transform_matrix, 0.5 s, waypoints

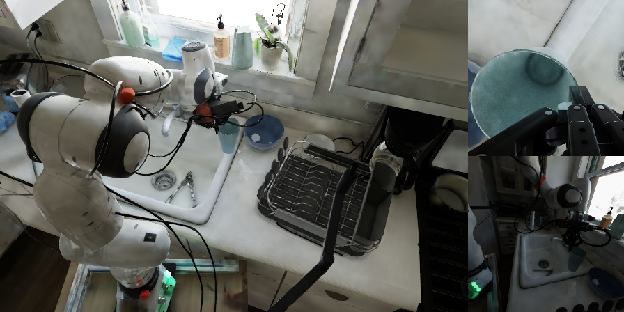R 472 -217 191, -1 -15 -99, -23 96 -14, 3. Camera -277 -283 1014, 61 0 -79, 1 -100 0
matrix: -0.972 -0.233 -0.009 0.472 -0.230 0.962 -0.145 -0.217 0.043 -0.139 -0.989 0.191; gripper: 0.003

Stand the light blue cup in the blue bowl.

matrix: -0.964 -0.261 -0.053 0.533 -0.253 0.959 -0.129 -0.331 0.084 -0.111 -0.990 0.214; gripper: 0.000
